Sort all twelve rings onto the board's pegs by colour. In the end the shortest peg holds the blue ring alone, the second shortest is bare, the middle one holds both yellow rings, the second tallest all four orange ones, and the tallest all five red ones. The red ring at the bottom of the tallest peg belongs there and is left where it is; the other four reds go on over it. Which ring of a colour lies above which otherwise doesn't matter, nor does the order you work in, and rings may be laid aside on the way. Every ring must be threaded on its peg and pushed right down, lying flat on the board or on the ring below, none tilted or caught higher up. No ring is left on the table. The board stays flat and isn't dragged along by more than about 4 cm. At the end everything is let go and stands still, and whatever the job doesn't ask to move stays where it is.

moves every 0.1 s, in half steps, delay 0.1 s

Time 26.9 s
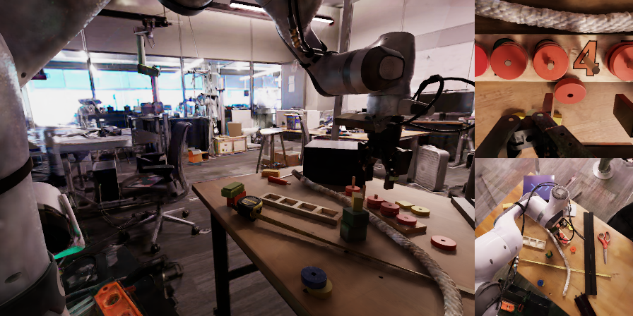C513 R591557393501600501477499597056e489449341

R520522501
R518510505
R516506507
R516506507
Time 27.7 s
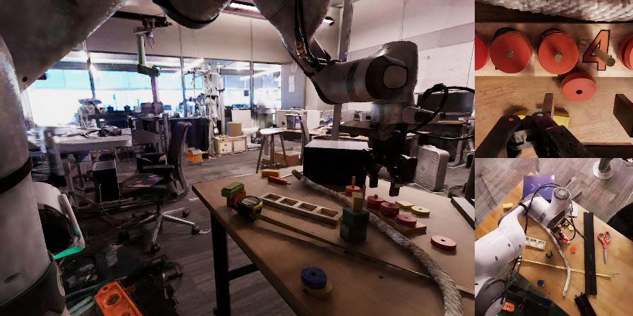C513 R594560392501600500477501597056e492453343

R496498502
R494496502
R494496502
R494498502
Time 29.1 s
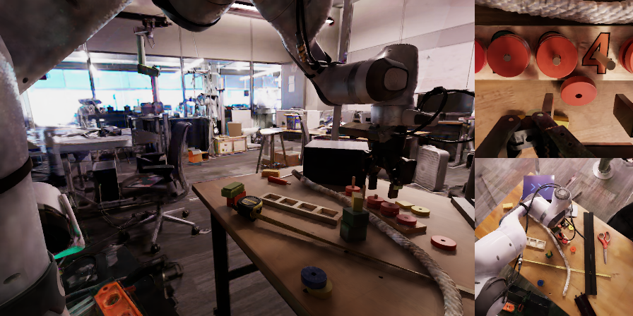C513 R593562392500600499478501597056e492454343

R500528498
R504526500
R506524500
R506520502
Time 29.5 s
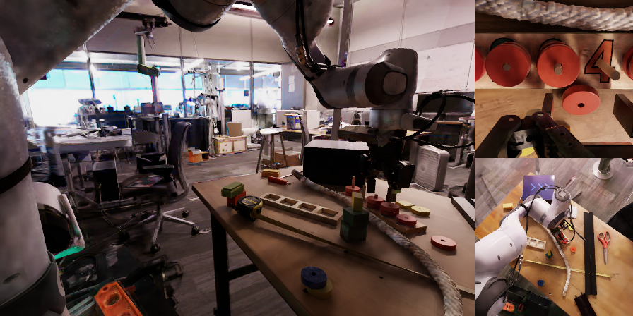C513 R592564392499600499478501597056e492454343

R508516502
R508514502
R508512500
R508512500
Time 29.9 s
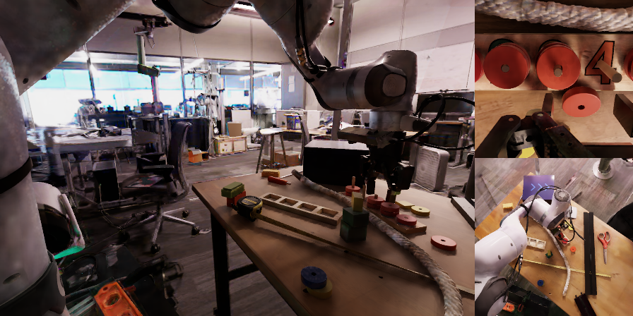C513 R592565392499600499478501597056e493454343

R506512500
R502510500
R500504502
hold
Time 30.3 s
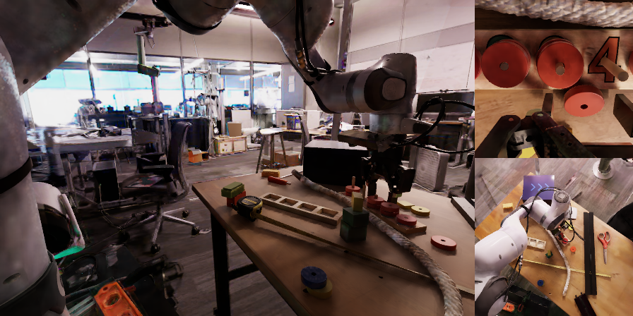C513 R593566392500600500478501598056e493455343

hold
hold
hold
hold
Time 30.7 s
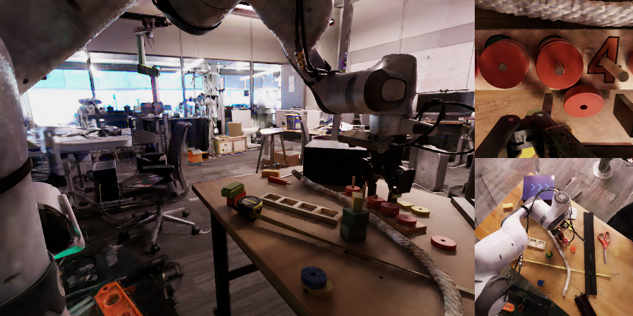C513 R593567392500600500478500598056e493455343

R500498500500500500470
R500498500500500498470
R500498500500500498474
R500498500500500498483
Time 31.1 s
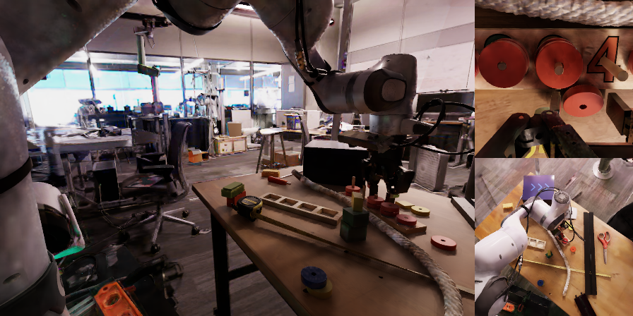C513 R593566392501600500478500597040e493455343

R498500498500502500491
R498500496500502500492
R498500496500502500492
R498500496
R498486496
R498472496498500502490
R505458488498478502490
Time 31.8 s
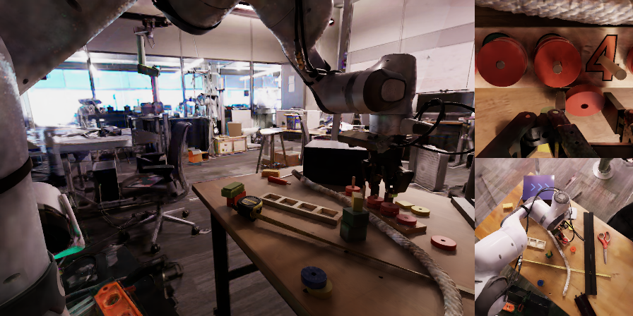C513 R594566392501600501478500598035e493455343

R509446480498456502490
R520454459496428502490
R532466440496410502490
R540482428496394502490
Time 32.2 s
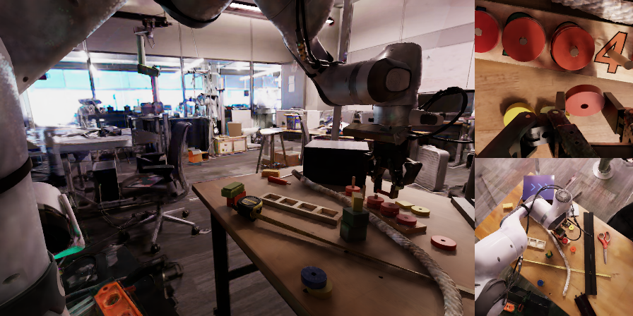C513 R596561390502600501457500590035e493453341

R544492424496384504490
R546494427496378504490
R548492431496376502490
R550492437496380502490
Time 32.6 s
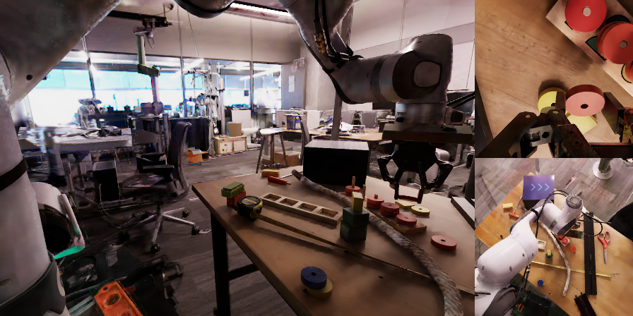C513 R602560379501600501415500552035e497452334

R552496439496384500490
R542512458496398500490
R534530474496408500490
R525536491496438500490
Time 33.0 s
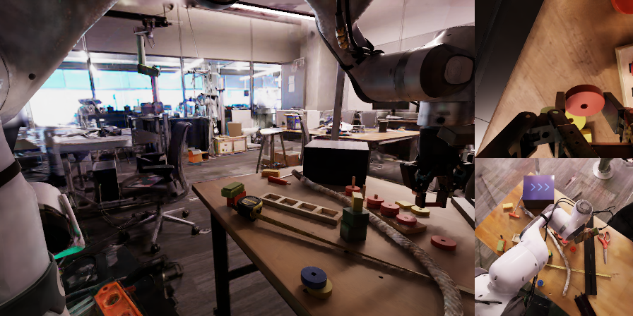C513 R606560370501600501400501499035e501452328

R522536501496464500490
R526526504498484498490
R528514504498492498490
R530506500498496496490
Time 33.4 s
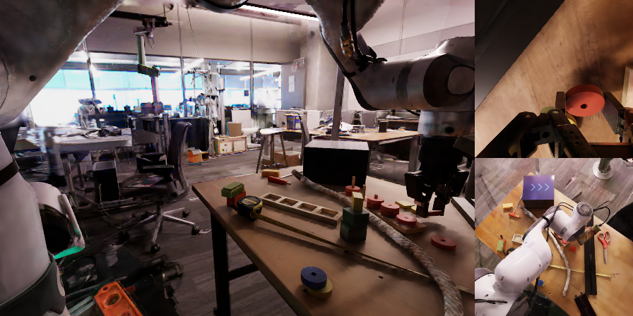C513 R606565369499600501402499480035e502454327

R530502500
R528502500
R528502498
R524502499
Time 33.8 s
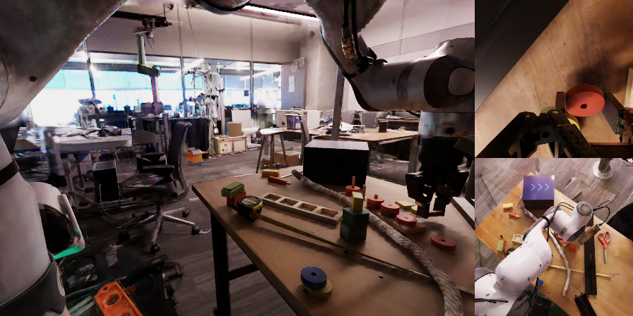C513 R607565369500600500402500478035e503455327

R520502501
R512498503
R506498504
R500496504
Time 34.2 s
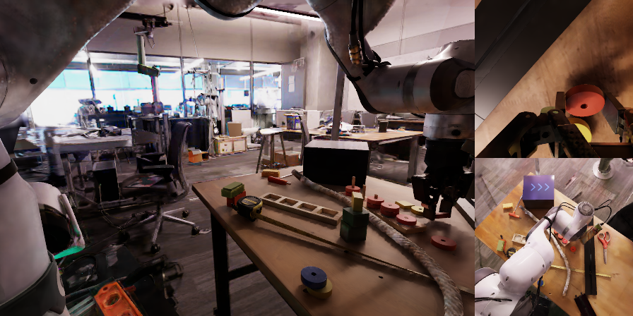C513 R610566369501600500403501478035e504457327

R496496502
R494498500
R492498498
R494498498
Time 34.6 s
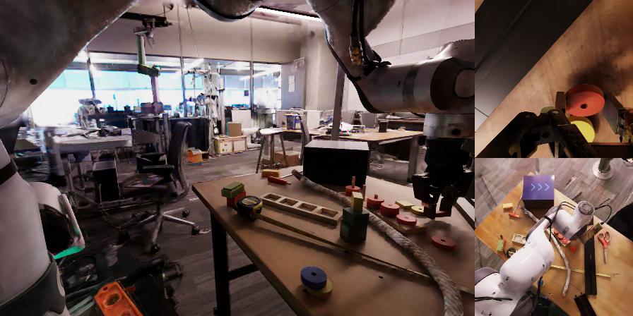C513 R610565370501600500403501478035e505458327

R494498498
R496498498
R496498498
R496498498
R496498498
R498502500
R498504500
R498506500
R496506498
R496504498500498500521
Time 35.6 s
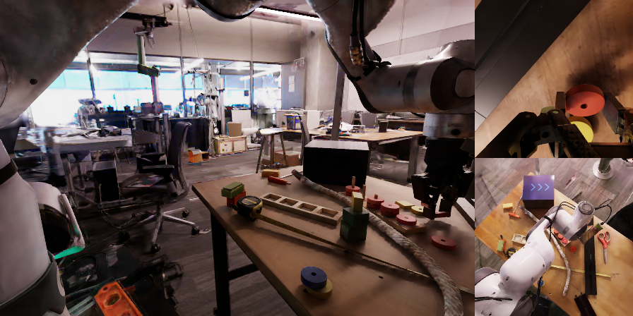C513 R610566370501600500402501478035e505458327

R496502498500498500521
R488492491498498504529
R479482485498500506521
R468476458500500500512
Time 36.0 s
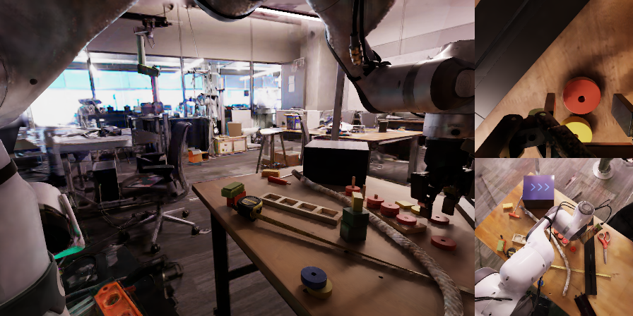C513 R609566369500600500402500478057e504457327

R462470432502500494500
R438476396502498492500
R415482371502498494500
R411498381
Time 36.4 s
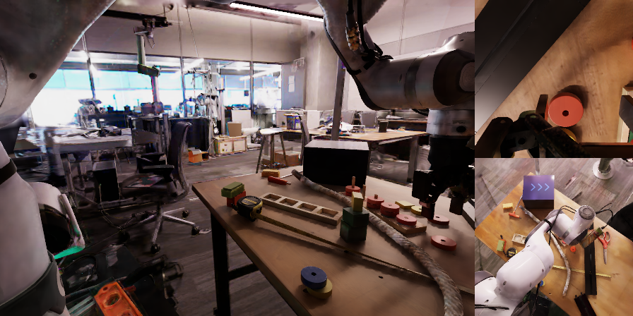C513 R606563362501600499402501479066e502451324

R416510401
R431520438502496500491
R448526465502496500491
R467518484502496500493
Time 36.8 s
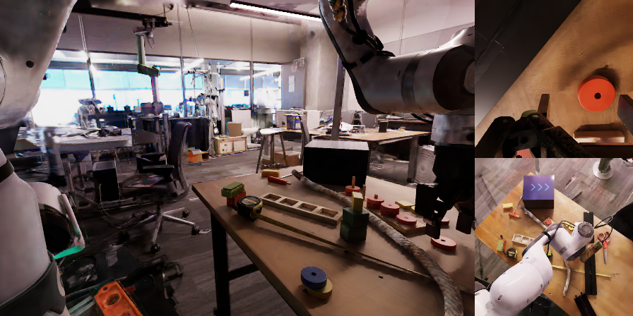C513 R596566348500600499402500480059e497442319

R482508491
R492498496502496496500
R496494498504496496500
R496492498504496496500
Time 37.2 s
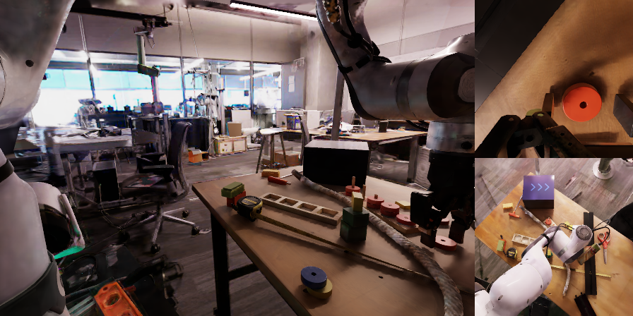C513 R594568347499600499402498479056e496441318

R496494498
R496494498
R496496498
hold
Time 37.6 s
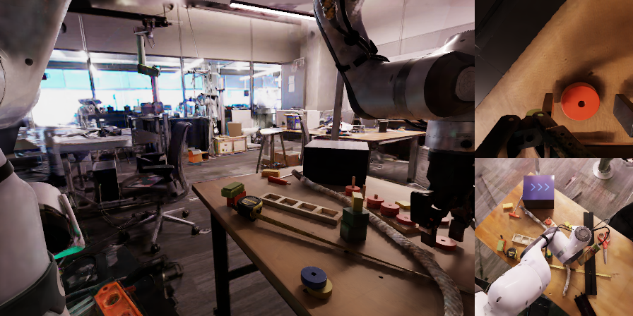C513 R593567347500600499403500478056e495440318

hold
hold
R504502502
R504502502
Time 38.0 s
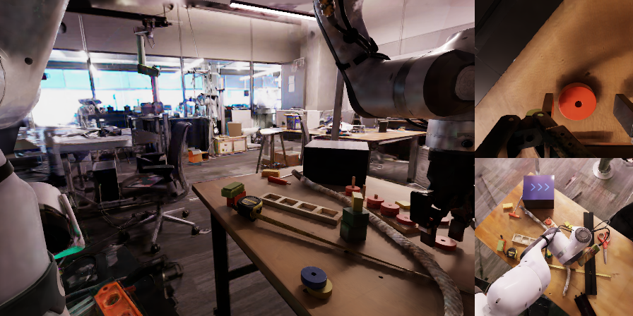C513 R593567346500600500402500478056e495439317

R504502502
R504502502
R504502502
R504502502
R502504502500500498471
R500506502500500498471
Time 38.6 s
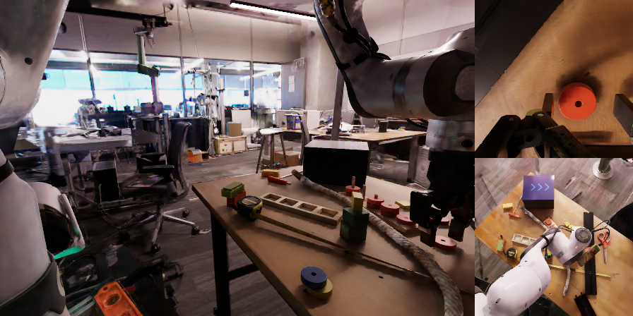C513 R593567346500600500402500478055e495439317

R500506502500500498474
R498506500500500500483
R498506500500500500491
R496506500500500500492
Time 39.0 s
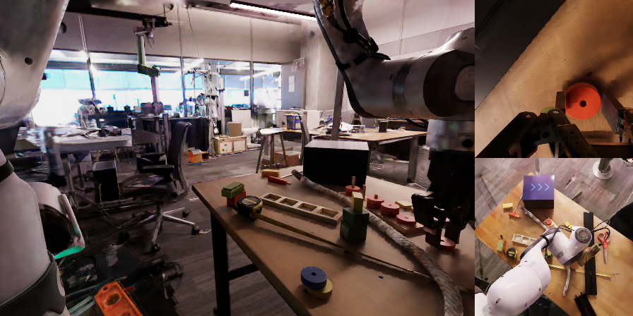C513 R593567346501600501402501478035e495439317

R496506500500500500492
R496506500
R496492500
R496476500
R496440500
R496406500
R492372502
R488352503
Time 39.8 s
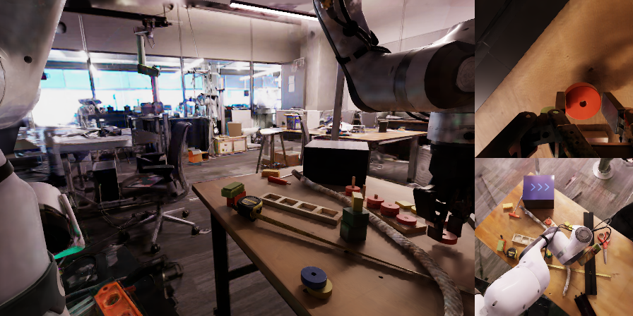C513 R594562347502600501402502478035e493437317

R477362543
R467382582
R456424630494500504490
R451460661494502504490
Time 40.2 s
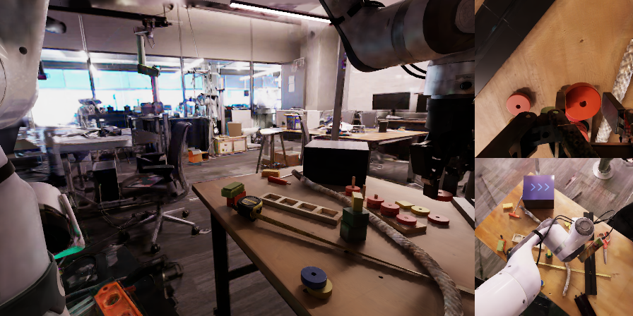C513 R592544354502600503403503477035e486431316

R452484673492502504490
R458494674492504502490
R473516647490504501490
R487536621490504501490
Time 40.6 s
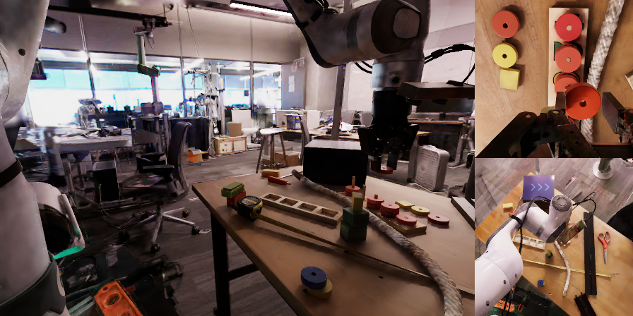C513 R582540381501600504403502476035e484432323

R504556568490504499490
R516570529490504499490
R524556503492504498490
R526538496494504498490
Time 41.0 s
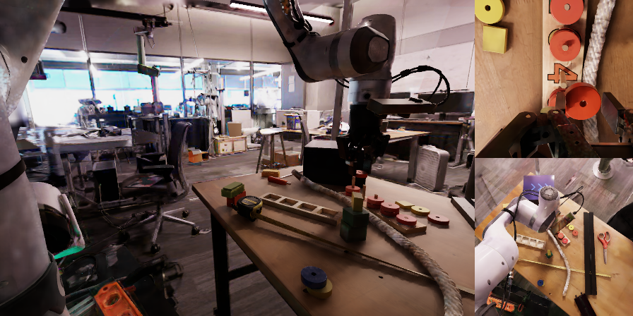C513 R578549394499600503403500476035e486437330

R526518496494504496490
R524506497494504496490
R522498499494504496490
R522496499494504496490
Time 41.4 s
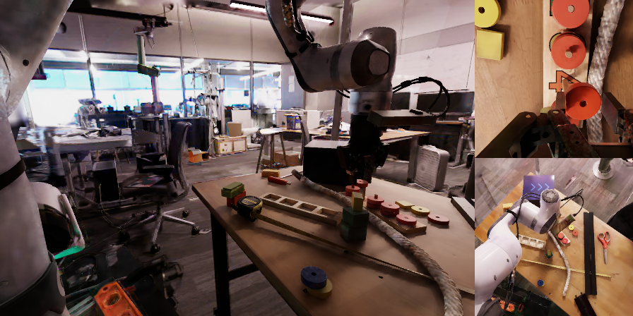C513 R578553393499600502403499476035e488439331

R520496499494504496490
R520498497494502496490
R520498497494502496490
R520498497494502496490
R518498499
R512498499
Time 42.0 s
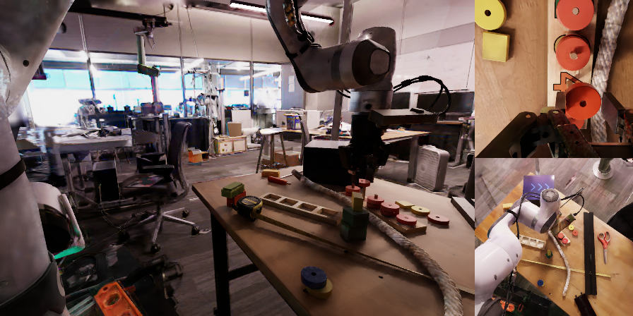C513 R580553393500600501403501477035e488439331

R504500498
hold
R496498498
R494498500
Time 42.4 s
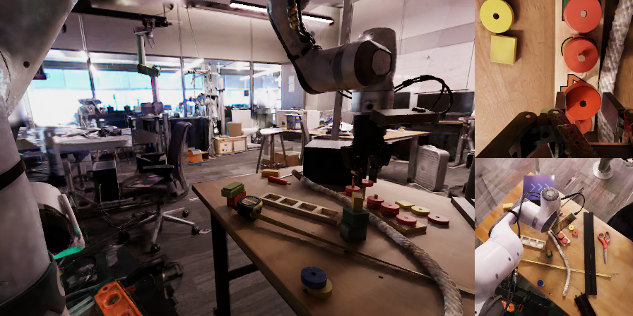C513 R582553393501600500403501478035e489440332

R494498500
R496498500
hold
hold
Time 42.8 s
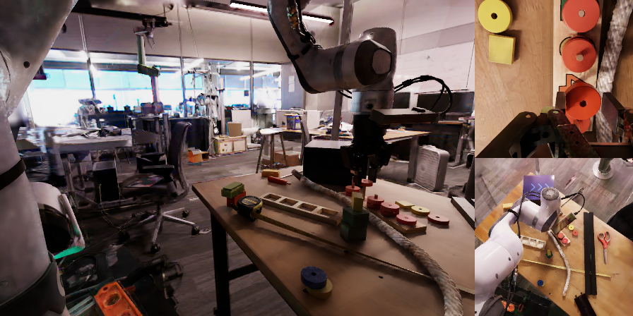C513 R581553393501600500403501478035e489440332

hold
R498500502
hold
R498502502
R498504502
R500506502
R500508500
R502510502
R504510502
R504512502
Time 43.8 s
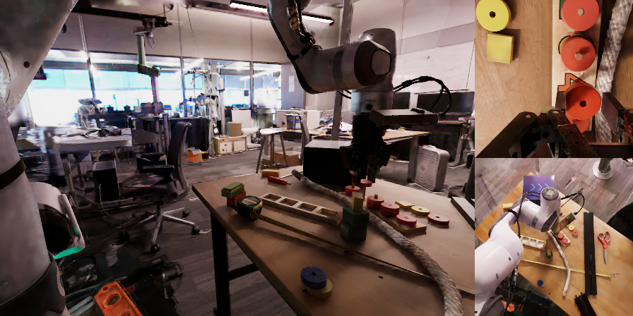C513 R581553394500600500403500477035e489440332

R504514502
R504514504
R504514504
R504514502
R504514502
R504514502
R504514504
R504514502
R504514502
R502512502
R502512502
R502512500
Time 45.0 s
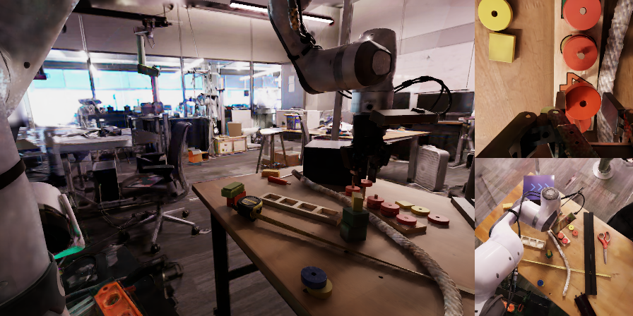C513 R581553394501600500403501477035e489441332

R500512500
R500512500
R502504502
R504488504
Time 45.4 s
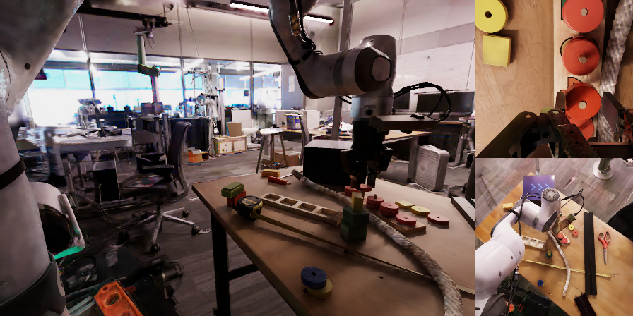C513 R581557394500600499403499477035e490442332

R504478504
R502478502
R496484498
R492488496
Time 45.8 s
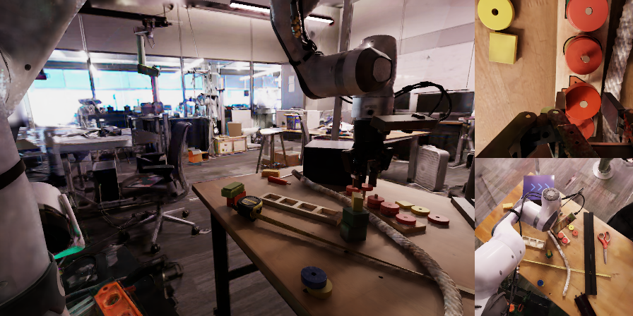C513 R582556395501600500403501477035e491443333

R490492495
R490496493
R488500493
R488502493
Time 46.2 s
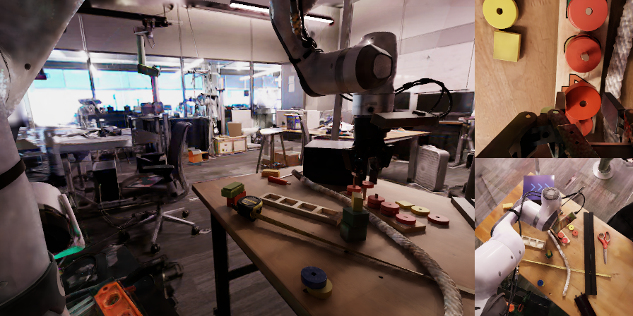C513 R583555395501600500403502477035e490442332

R490502493
R492502496
R496500498
hold
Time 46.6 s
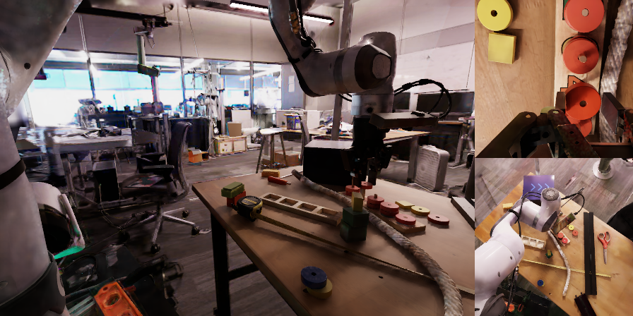C513 R582555394501600500403501477035e490442332

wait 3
R504502504
R508506506502500498490
R510512507
R512520505
R514530505
R516538507
R520546507
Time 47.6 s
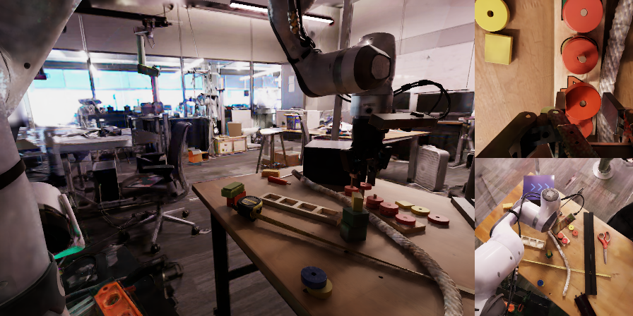C513 R581556394500600500403500477035e490442332

R522550507
R523548509
R525542510
R522534507
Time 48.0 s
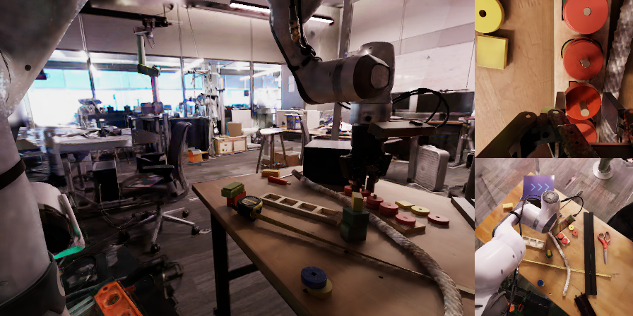C513 R581560394500600499403500477035e491443333

R518526505502500498490
R518518505502502498521
R520512505502502498521
R514500501500500500530
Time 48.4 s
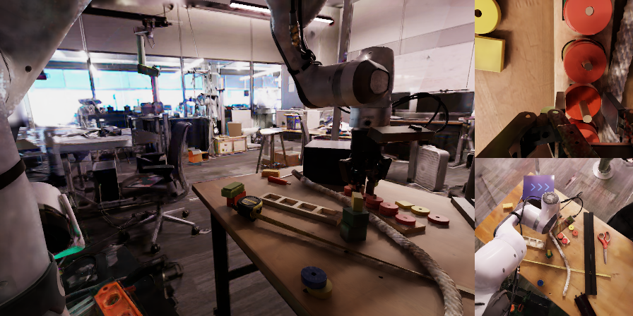C513 R581562394500600499403500477040e491444333

R508490498500500502521
R499476520500500502512
R491464544
R496474564502500498500
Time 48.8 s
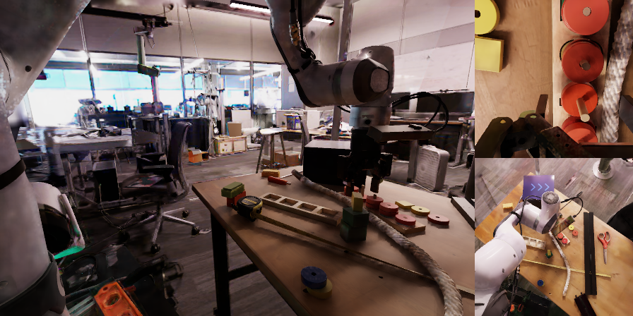C513 R580561394499600499403499478065e491444334

R504492576504500494500
R505514554504502496491
R506532530500502500491
R515534515500502500494
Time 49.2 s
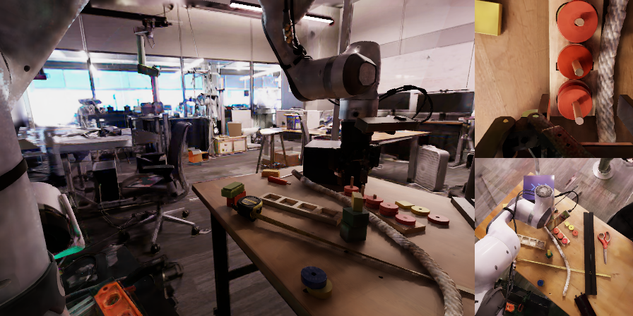C513 R577558402500600500403500478059e489444336

R520530509
R523520511
R525514511
R525512513
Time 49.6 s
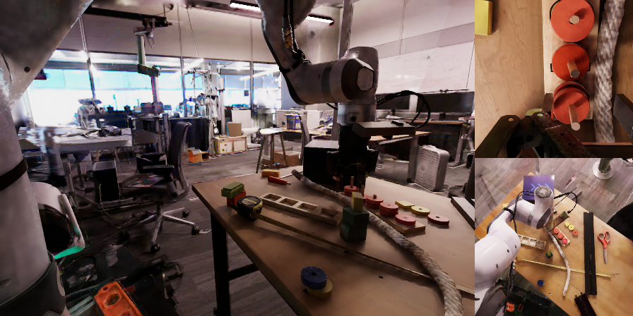C513 R576560402499600499402499478057e490445336

R525512511
R523512511
R518512507
R512508505
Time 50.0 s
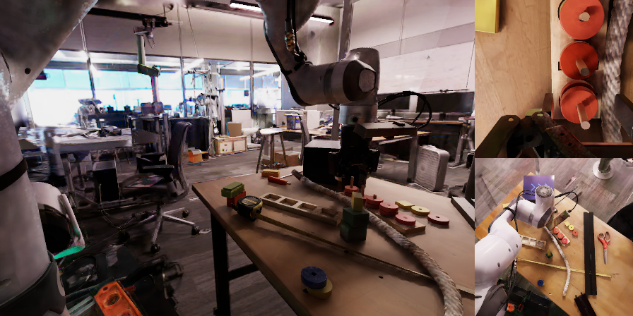C513 R578561403500600499402500478057e491446337

R506502502
hold
R498496502
R496496500
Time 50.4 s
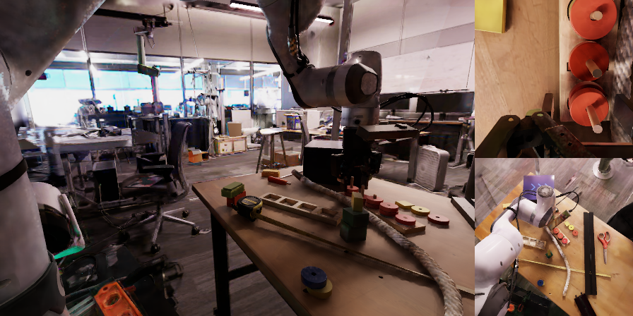C513 R580562403500600500402500479057e492448337

R494498500
R494498498
R494498498
R496498498
R496498498
R496498496
R498498498500500500470
R500500500500500498470
R500500502500500498473
